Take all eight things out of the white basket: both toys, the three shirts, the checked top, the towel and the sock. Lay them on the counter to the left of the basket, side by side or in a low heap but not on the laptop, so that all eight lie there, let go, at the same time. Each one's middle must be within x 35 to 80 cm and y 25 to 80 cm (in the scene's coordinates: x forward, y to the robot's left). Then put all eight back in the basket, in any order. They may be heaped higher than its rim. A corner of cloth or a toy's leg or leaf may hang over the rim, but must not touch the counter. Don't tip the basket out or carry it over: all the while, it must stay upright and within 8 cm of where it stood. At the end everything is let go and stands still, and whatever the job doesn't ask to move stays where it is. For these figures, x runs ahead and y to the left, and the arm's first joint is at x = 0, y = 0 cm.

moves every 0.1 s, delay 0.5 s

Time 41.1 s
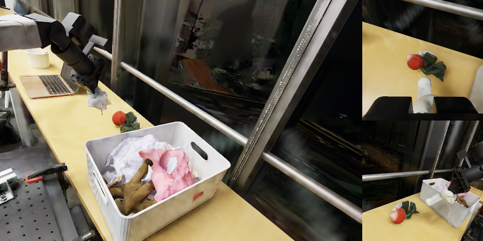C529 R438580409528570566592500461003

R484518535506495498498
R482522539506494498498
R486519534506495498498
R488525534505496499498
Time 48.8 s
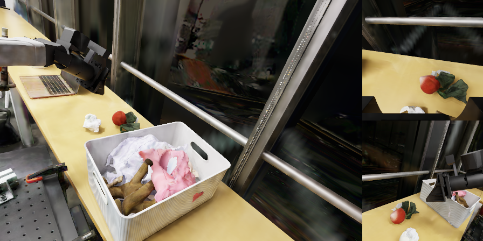C529 R440586424537554575584514448045

R537479462502519499500
R536481460502519499500
R535483458501519500500
R534484457500519500500
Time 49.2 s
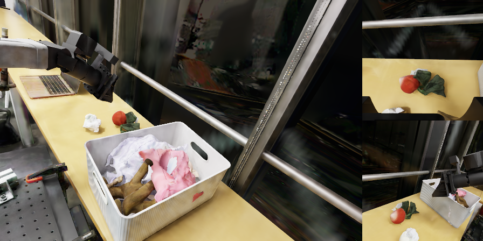C529 R452584414549554568575514435050

R534483458500519500500
R533482457500519500500
R532481458500519500500
R533479458501519500505
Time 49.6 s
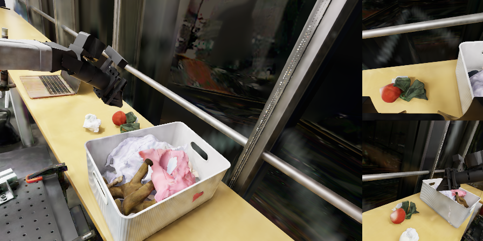C529 R462583406558554561565514425050

R533477459501519499505
R534478460501519499500
R534483461501519499500
R534488461500519500500
